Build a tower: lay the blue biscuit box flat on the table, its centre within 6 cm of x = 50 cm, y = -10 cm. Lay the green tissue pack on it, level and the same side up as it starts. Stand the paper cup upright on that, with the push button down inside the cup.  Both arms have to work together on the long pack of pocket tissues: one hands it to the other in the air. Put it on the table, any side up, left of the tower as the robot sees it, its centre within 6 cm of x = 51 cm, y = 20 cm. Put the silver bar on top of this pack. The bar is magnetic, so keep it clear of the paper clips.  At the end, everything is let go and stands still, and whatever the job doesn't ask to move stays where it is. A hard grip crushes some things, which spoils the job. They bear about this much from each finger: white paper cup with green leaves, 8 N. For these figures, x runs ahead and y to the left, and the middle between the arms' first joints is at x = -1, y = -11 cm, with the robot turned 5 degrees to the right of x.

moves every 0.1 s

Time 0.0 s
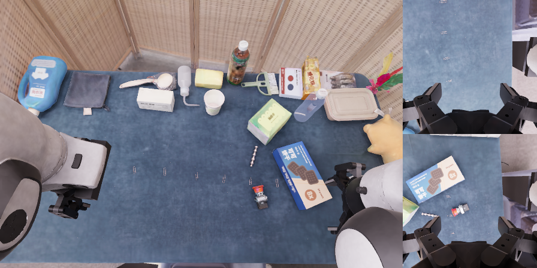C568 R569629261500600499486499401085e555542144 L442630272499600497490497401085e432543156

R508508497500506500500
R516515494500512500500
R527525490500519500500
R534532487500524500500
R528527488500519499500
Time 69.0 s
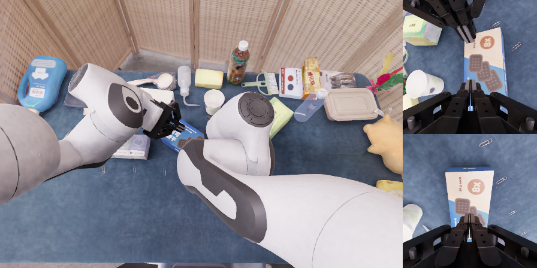C568 R506671311477596515444500417001e550543214 L487671322558582501448537423001e433546234

R534500511500504500499 L534500519501502501499
R542500514500504500499 L543500525501503502499
R544500514500503500499 L546501528501504502499
R544500514500503501499 L547502530501504502499
R542500514500502501499 L546504532501504502499
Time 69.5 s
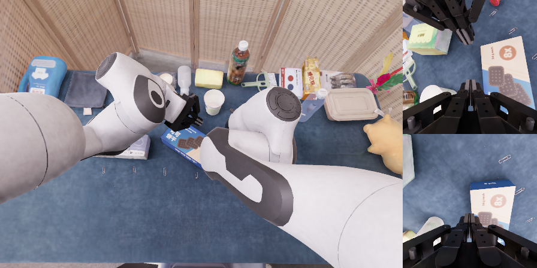C568 R521672316480596518438502421001e553543215 L502669328557582499444538427001e436549239

R541500515499502502499 L545505532501503502499
R530500512 L535506528500502502499
R529501512498502502499 L534506528500502503499
R531502514498502502499 L535505529501503503499
R535503516498502502499 L540504530501504503499
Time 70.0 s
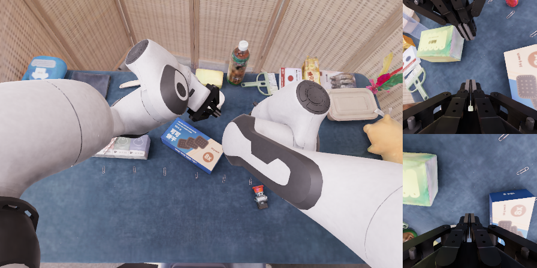C568 R534671321481596519435502424001e556543215 L515669334557582498441539429001e440555245

R529504514499501502499 L534504526500503503499
R531505514499502502499 L535505525500503503499
R532505515498502503499 L536505526499504503499
R536505516498502503499 L540505527499505503499
R529505515498501503499 L533505524499504503499
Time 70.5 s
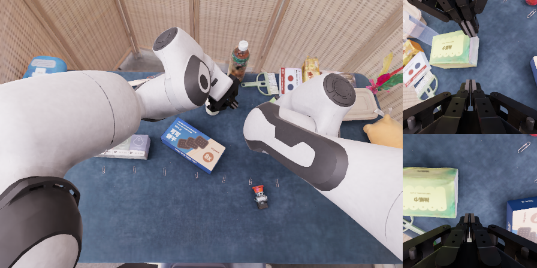C568 R549671326483596520430502428001e560545218 L531668342556583497437540433001e446562252

R531507516499501503499 L535508524499503503499
R532509516499501503499 L536512525499503504499
R535511517499501503499 L540514526499504504499
R528510515 L533513523499503504499
R525513514498500502499 L530519521499503503499
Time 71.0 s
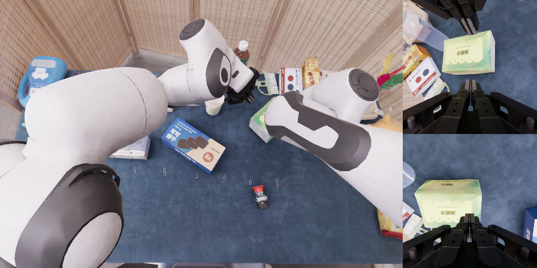C568 R562672330483596521427502432001e563547222 L544670348555583495435540435001e453572258

R520514513 L524523518499502503499
R517515512499499503499 L520524517499501504499
R516515511499498503499 L517523515500501504499
R514514509499498503499 L515520513500501504499
R509510507499498503499 L511514510500501504499
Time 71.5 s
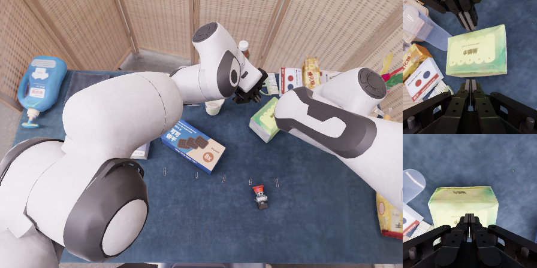C568 R569676333484596521426502432001e565550226 L550676352556583495434540436001e458580262

R506509507499498503499 L509512508500501504499
R504508506499498503499 L507511507499501504499
R504509506499498502499 L506512506499501504499
R505510505499498502499 L506513506499501504499
R506510505499498502499 L506513506500501504499
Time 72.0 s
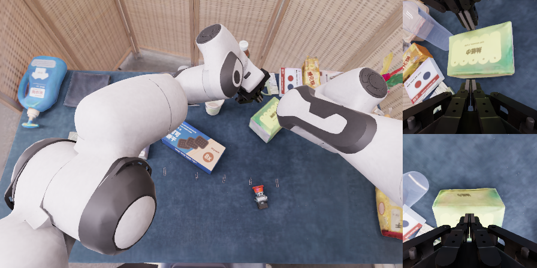C568 R571678334484597520426502433001e566551228 L553679353556583494435540436001e460585263

R506510505500498502499 L506513506500501505499
R505508504500498503499 L504510505500501505499
R503506504500498503499 L503508504500501505499
R501504504500498502499 L501506503500501504499
R499504504500498502499 L500505503500501504499
